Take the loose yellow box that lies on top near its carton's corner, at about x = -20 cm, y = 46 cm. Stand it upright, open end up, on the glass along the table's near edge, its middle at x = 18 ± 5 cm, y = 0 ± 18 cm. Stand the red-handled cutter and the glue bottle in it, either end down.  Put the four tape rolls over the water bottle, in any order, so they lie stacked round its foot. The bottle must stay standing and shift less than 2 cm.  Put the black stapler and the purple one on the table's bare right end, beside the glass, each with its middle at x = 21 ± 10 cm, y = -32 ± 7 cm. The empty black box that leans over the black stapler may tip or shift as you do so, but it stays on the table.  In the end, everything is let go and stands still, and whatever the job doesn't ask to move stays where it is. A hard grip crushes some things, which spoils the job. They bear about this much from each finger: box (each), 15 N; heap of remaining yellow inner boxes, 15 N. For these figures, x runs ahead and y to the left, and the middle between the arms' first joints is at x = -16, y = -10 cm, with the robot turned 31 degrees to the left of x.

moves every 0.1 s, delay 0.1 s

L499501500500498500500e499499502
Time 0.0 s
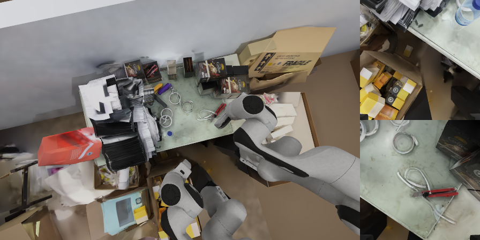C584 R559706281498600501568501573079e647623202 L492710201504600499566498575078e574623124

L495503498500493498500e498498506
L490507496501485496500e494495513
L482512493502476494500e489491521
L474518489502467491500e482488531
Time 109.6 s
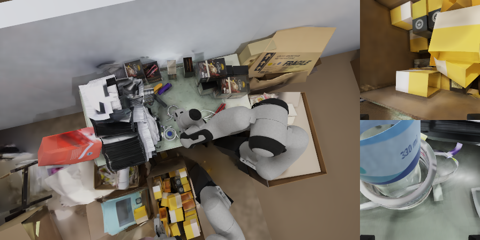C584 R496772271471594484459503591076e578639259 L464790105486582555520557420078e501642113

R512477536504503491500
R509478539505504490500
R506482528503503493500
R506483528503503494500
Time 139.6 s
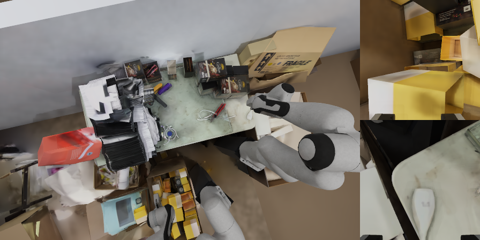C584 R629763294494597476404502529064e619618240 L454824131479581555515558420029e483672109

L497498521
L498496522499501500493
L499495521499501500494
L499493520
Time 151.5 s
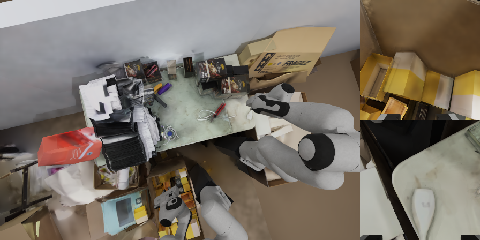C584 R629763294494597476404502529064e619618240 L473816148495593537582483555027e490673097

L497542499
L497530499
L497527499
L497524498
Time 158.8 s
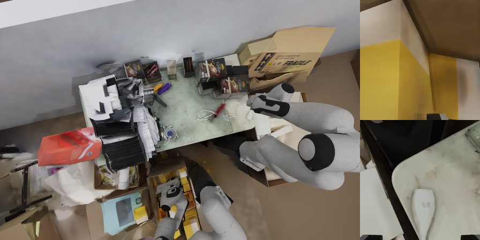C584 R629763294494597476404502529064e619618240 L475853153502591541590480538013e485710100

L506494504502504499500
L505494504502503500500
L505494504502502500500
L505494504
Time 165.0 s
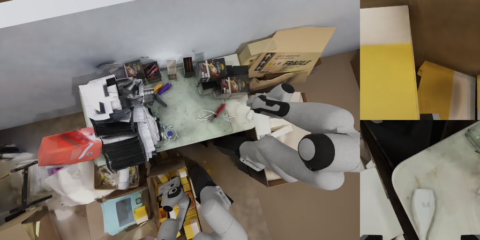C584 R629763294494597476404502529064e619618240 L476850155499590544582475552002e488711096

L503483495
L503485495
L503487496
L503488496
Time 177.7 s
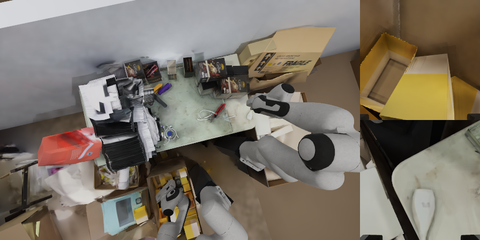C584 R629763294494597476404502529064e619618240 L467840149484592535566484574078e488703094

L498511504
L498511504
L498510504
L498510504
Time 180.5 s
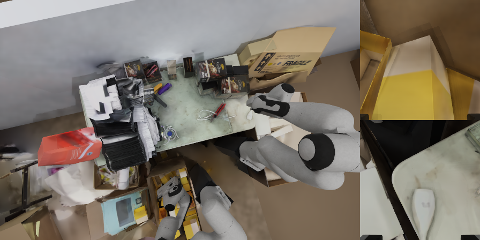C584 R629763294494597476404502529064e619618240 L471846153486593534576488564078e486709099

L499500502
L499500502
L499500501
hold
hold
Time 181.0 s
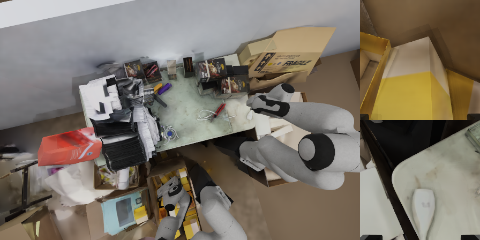C584 R629763294494597476404502529064e619618240 L471846154486593535576488564078e486709099

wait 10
L499500500500499500495
L499500500500499500495
hold
hold
hold
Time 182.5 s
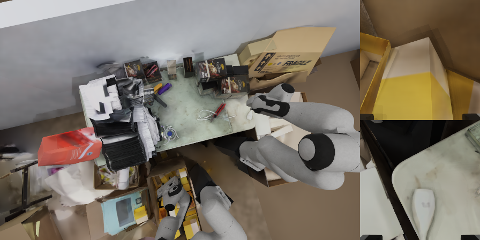C584 R629763294494597476404502529064e619618240 L471846154485593535576488564070e486709099

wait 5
L501498499
L501497499
L501497499500500500495
L501497499500500500495
L502497500500501500495
L502497500
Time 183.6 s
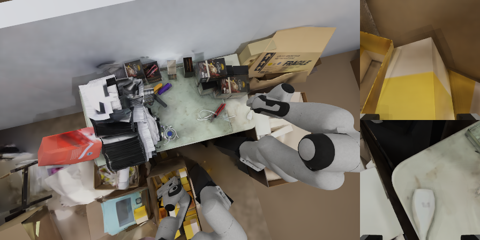C584 R629763294494597476404502529064e619618240 L470846153485593534575488565063e486709098

L502497500
L502497500
L502497500
L501497500
L501497499
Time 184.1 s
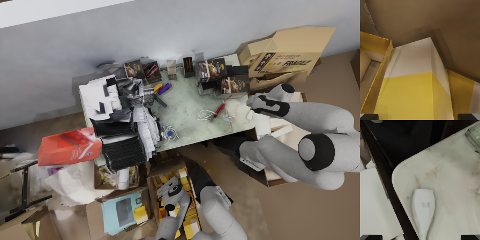C584 R629763294494597476404502529064e619618240 L471846153485593535575488565063e486709098

L500497499
L500497499
L499498499
hold
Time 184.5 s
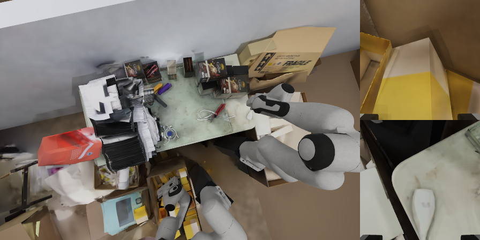C584 R629763294494597476404502529064e619618240 L471845153485593535575488564063e486709098

hold
hold
hold
hold
L501500499498499497515
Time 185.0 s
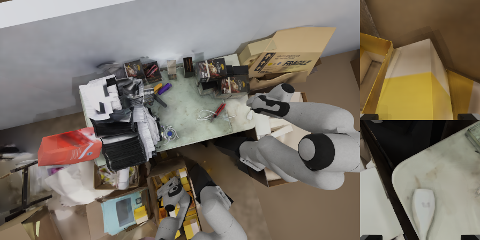C584 R629763294494597476404502529064e619618240 L471845153485593535576488564063e485708099

L501499498496497494515
L502498496493495489508
L502496495491494485500
L501495496489493482500
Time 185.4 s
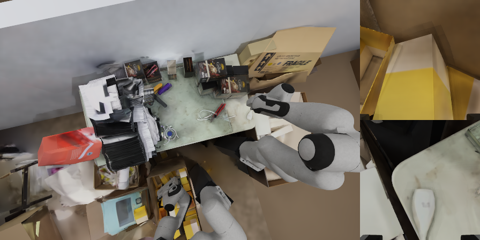C584 R629763294494597476404502529064e619618240 L471845152489594531573487567077e483706102

L500493495488492481500
L498492495489492483500
L497493495491492486500
L497496495494494491500
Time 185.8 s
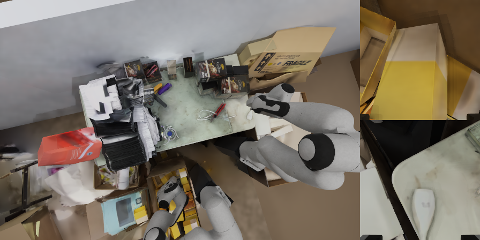C584 R629763294494597476404502529064e619618240 L472843152504598519567483573077e475697117

L498499495497495494500
L500501496499496496500
L501503496499496497500
L501503498500496497500
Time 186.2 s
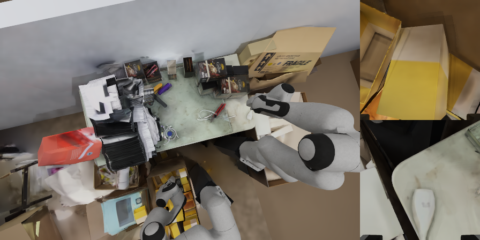C584 R629763294494597476404502529064e619618240 L471842151506598517565483574077e473693124

L500502499500496497500
L499502500500497498500
L497501500
L498501500
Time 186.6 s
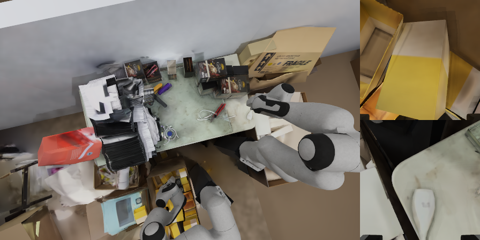C584 R629763294494597476404502529064e619618240 L472843150508598517563482576077e473693124

hold
hold
hold
hold
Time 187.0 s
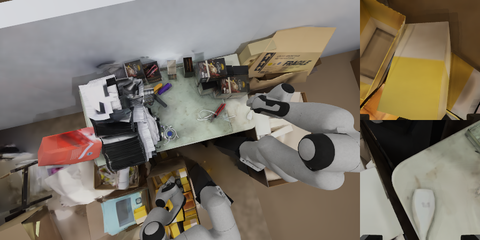C584 R629763294494597476404502529064e619618240 L472843150508598517562482576077e472693124

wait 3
L500503500
L500506501
L500507501
L500509501
L500512501
L501513501
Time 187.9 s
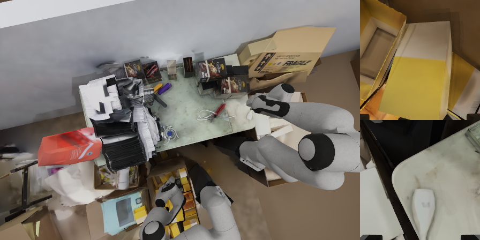C584 R629763294494597476404502529064e619618240 L471843150508598517562482576077e472694124

L502515502
L502516502
L502515502
L501516502
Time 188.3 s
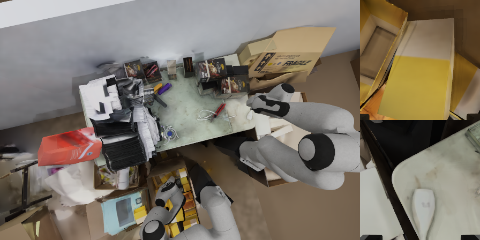C584 R629763294494597476404502529064e619618240 L471845150509598516562482576077e472695125

L501517502
L501515502
L502515503
L503515503
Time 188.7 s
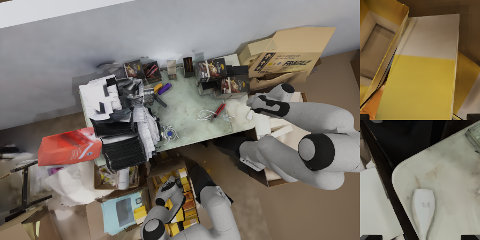C584 R629763294494597476404502529064e619618240 L471847150509598516562482577077e472697125

L505513504
L507511505
L508509506
L508508506
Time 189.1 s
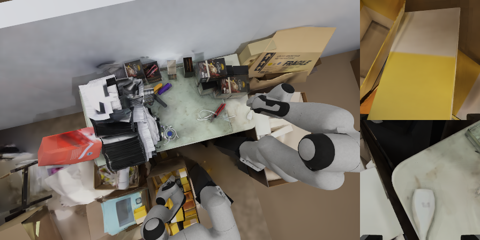C584 R629763294494597476404502529064e619618240 L472849151509598517561481577077e472699125

L506507507501504503500
L504507508502506505500
L502507508503509507500
L500507508505512508500
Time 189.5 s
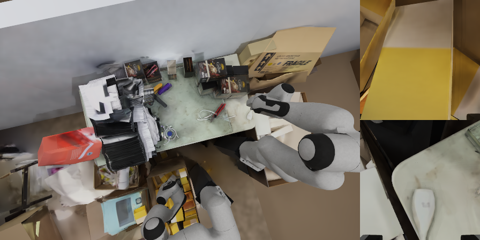C584 R629763294494597476404502529064e619618240 L473850152509598518564481574077e472700125

L500507506504509507500
L501506503503506506500
L500505502502503505500
L500504503502502505500
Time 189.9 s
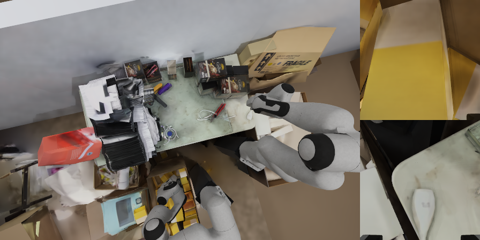C584 R629763294494597476404502529064e619618240 L474850153509598519569480569077e473702123

L499504504502502505500
L499504504502502505500
L501504503501501503500
L501504502
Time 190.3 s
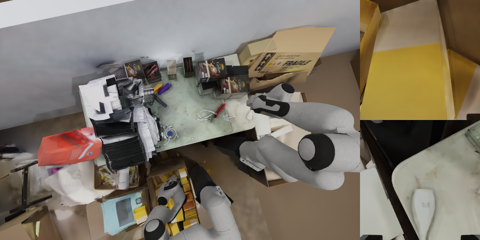C584 R629763294494597476404502529064e619618240 L474851153506598520571482568077e473703122

L500502501
L498501501
L498500501
hold
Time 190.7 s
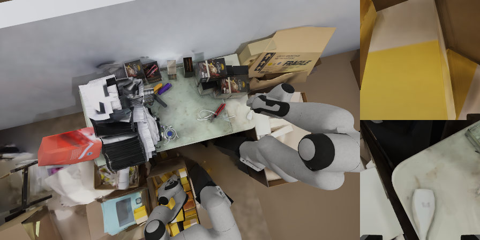C584 R629763294494597476404502529064e619618240 L474852154505598521571482568077e474705121

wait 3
L502499501
L503498502501499500500
L504497504
L505497506501498500500
L506496506501497500500
L507496507502496500500
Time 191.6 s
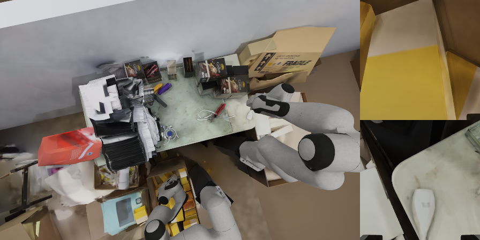C584 R629763294494597476404502529064e619618240 L474852155505598521571482568077e474705120

L508495506502496500500
L508495506502495500500
L508495506502495500491
L508495506502495500491
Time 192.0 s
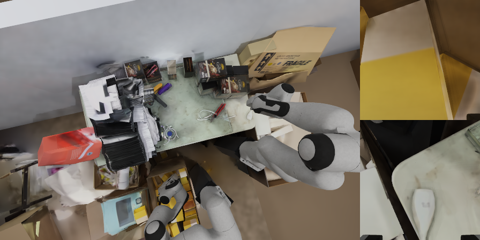C584 R629763294494597476404502529064e619618240 L475851156504597523570481569069e474706119

L508494507502495500500
L508494507502495500500
L506495506501496500500
L505496504501497500500
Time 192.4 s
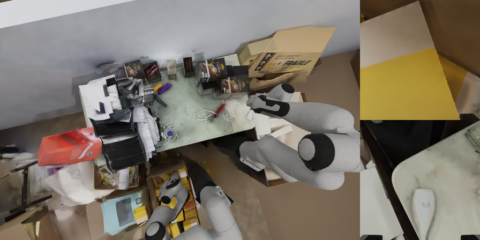C584 R629763294494597476404502529064e619618240 L476850158503597524568481571066e475706118

L504496503
L503497502
L503497502
L503497502
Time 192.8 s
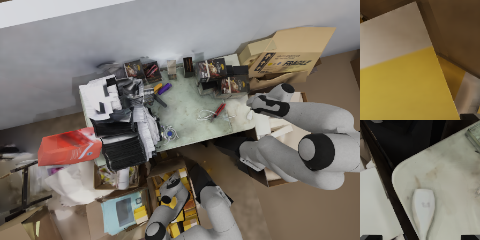C584 R629763294494597476404502529064e619618240 L477850158503597524568481571066e475706117

L503497502
L502497501
L501498500
hold
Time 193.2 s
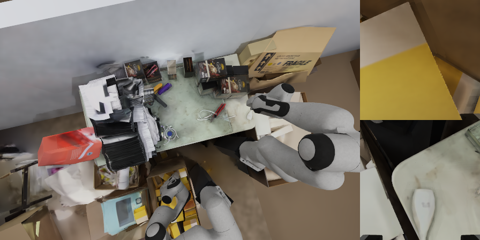C584 R629763294494597476404502529064e619618240 L477850159502597524567480572066e475706117

hold
hold
hold
L499499500500498498500
L499499500500496497500
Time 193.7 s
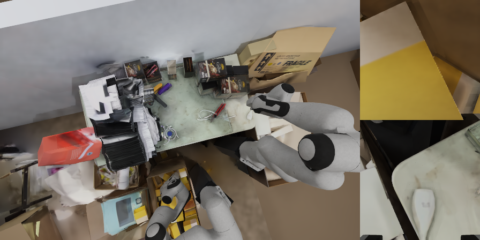C584 R629763294494597476404502529064e619618240 L478850159502597525566480572066e475706117

L498499500500493495500
L497499500500491493500
L497498500500489491500
L495498500501489490500
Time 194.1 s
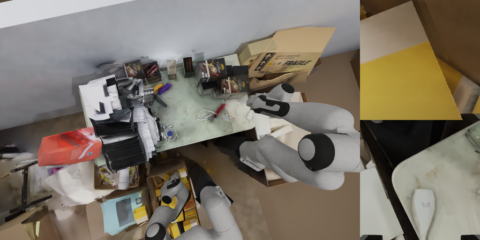C584 R629763294494597476404502529064e619618240 L478849159504597525559478578066e475706117

L494498501501488489500
L493498501501488489500
L494498502500488489500
L494498502500489489500
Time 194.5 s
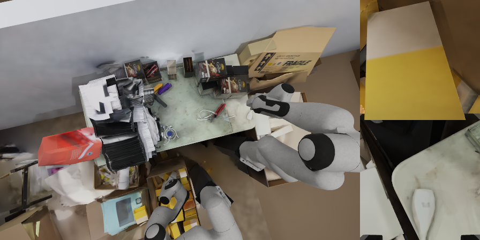C584 R629763294494597476404502529064e619618240 L477849159509596526546473584066e475704118

L495498503500491490500
L495498503500492492500
L496499502500495494500
L497499501500497495500
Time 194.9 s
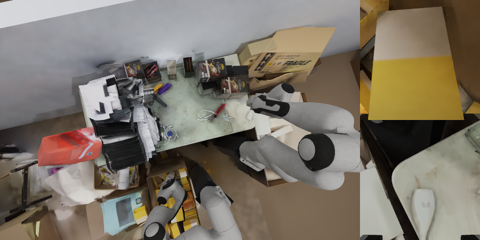C584 R629763294494597476404502529064e619618240 L476849159512595527538470588066e474702120

L497500500500499496500
L497500500500500497500
L497500500
L498499500
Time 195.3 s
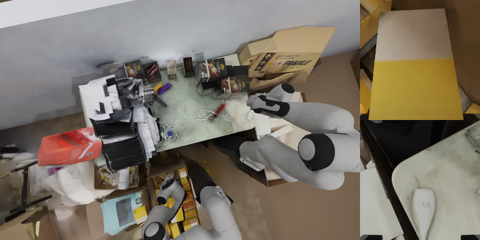C584 R629763294494597476404502529064e619618240 L476849159513595528535469588066e473701121

L498499500
L498499499
hold
hold
